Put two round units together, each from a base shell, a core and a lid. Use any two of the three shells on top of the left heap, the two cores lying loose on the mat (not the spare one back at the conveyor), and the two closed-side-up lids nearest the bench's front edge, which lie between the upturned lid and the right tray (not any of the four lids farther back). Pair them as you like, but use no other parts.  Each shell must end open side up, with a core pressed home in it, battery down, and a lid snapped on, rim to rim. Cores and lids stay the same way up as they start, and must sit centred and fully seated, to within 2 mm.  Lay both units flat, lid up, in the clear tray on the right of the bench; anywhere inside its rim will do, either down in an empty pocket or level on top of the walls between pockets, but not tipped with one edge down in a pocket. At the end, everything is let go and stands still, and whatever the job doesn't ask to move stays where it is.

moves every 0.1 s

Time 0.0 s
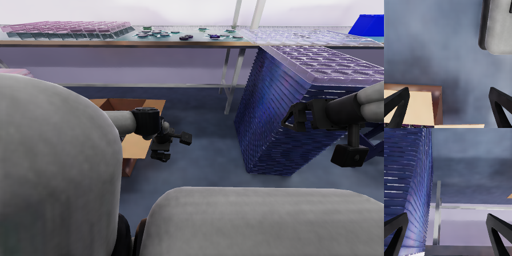C545 R575560315498583556400499499089e617556230 L473612325500600504494504400089e414526271

R500493500e500493500 L500493500e500493500
R500486500e500486500 L498485500e500485499
R498486499e500483500 L498481501e499481500
R499490499e500482499 L498481501e499481501
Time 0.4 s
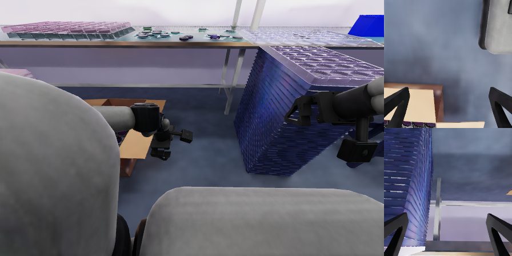C545 R575556315498583556400499499089e617553231 L473609325500600505494505400089e415523270

R499482499e499478499 L498479499e498477502
R501476500e499478499 L498478499e498476501
R500478500e499478498 L498478501e498477502
R500482499e499477498 L498478500e498477502
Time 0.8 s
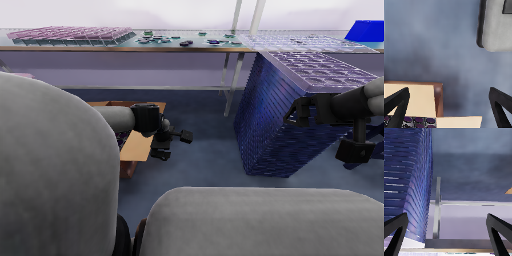C545 R577553316497583556400499496089e621550232 L475605323500600504496504400089e418519267

R500478499e499477498 L497478500e498476501
R500478499e499477498 L497478501e498478502
R500480499e499476497 L498477500e498476502
R501480499e499477498 L498477500e498476502
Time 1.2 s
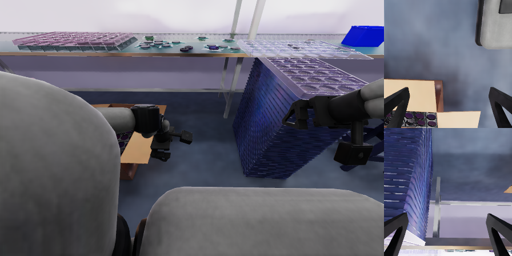C545 R573561318497583555400498497089e616557234 L471613326500600504495504400089e413526271

R501475500e499477499 L498477501e498476501
R500477500e499478499 L498478501e498478501
R499483499e500477499 L498477500e498477502
R501477500e499478499 L498477500e498476501
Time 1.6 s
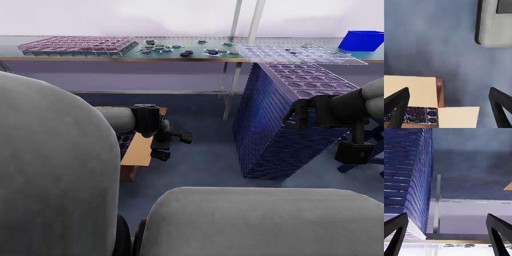C545 R576556316497582557400499497089e620554232 L474609324500600504495504400089e416523268

R501477500e499478499 L498478501e498477502
R500482499e499477498 L498477500e498476502
R500478499e499477498 L498477499e498476501
R500477500e499477498 L498478500e498478502
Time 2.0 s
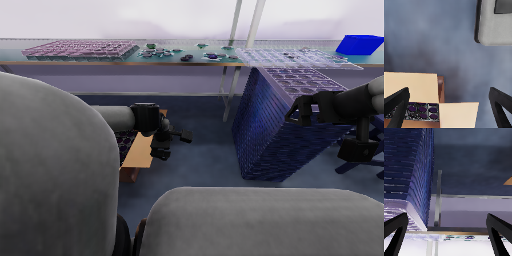C546 R577558316497582557400499497089e621556232 L475612324500600505496505400089e417526268

R500481499e499476498 L498477500e498476502
R500480499e499477498 L498477500e498476502
R501474500e499477499 L498476501e499476501
R500476500e499478499 L498478501e498477501
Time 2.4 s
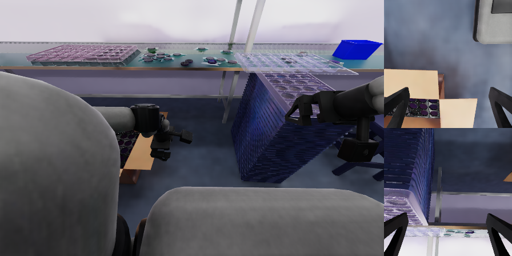C546 R577557317498582557400499498089e619554232 L475610325500600504494504400089e417524270

R499483499e499477499 L498477500e498477502
R500477500e499478499 L498477500e498476501
R501477500e499478498 L498478501e498478502
R500482499e499477498 L498477500e498476502
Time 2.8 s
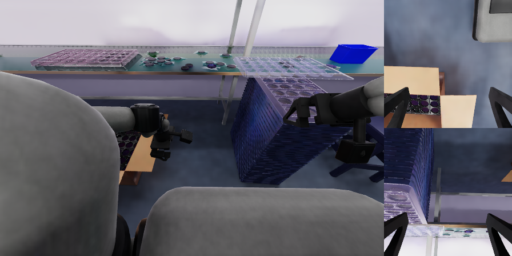C545 R576558316499583556400499499089e617555231 L474611327500600504493504400089e415524272

R501478499e499477498 L498477499e498476501
R500479500e499477498 L498478501e498477502
R500480499e499476497 L498477500e498476502
R500479499e499477498 L498477500e498476501
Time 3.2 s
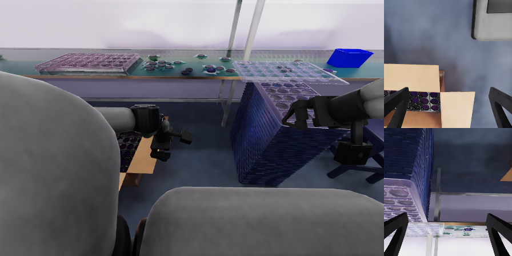C545 R575558319497583555400499497089e618554234 L473610327500600504495504400089e415523272

R501474500e499478499 L498477501e498476501
R500477500e499478499 L498478501e498478501
R500483499e499478498 L497477500e498477501
R501477499e499478498 L498477500e498476501
